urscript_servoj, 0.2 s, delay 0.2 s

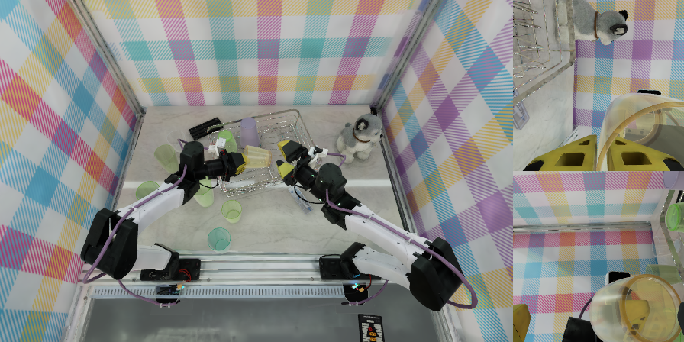R joints 38 59 32 26 -5 91, 287 -67 288, 74 67 -2, -2 -1 -100, 91. L joints -25 77 41 20 44 -77, 298 40 233, 34 -92 -21, 5 -20 98, 5. Camera -161 -1 960, 50 1 -86, 0 -100 -1
servoj([0.6694, 1.0265, 0.5586, 0.4571, -0.0830, 1.5861]) # right
rq_move(6) # right
servoj([-0.4437, 1.3367, 0.7177, 0.3409, 0.7598, -1.3511]) # left
rq_move(241) # left

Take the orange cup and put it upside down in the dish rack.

rq_move(3) # right
servoj([-0.4501, 1.4501, 0.7004, 0.7407, 0.7785, -1.5711]) # left
rq_move(255) # left
